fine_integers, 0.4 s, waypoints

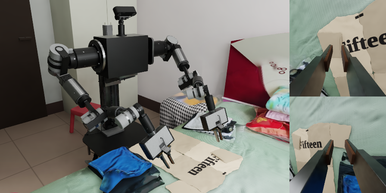R 785 -243 160, 37 31 -88, 3 -94 -33, 23. L 779 160 133, 29 15 -94, -24 -95 -22, 17. Base. Camera 1384 -883 798, -72 60 -34, 64 77 0
78546,-24333,15953,-27580,456,-5332,2320,77930,16034,13288,-28989,3969,-4090,1687,0,0,0

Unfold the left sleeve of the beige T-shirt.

78645,-24373,11749,-27572,460,-5352,2251,77930,16024,9128,-28985,3950,-4093,1561,0,-1,0
